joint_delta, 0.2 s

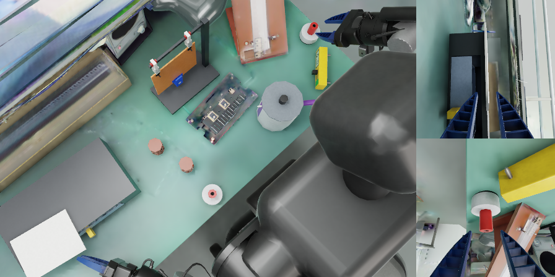R joints 27 -69 11 -104 -62 9 85, 307 -428 93, 64 13 -76, -19 98 0, 46. L joints 15 40 -30 -58 71 -65 10, 265 539 95, 90 44 0, 0 0 100, 29. Camera 124 212 1202, 14 -13 -98, -67 -74 0

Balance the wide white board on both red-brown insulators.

L499501501500500501500499
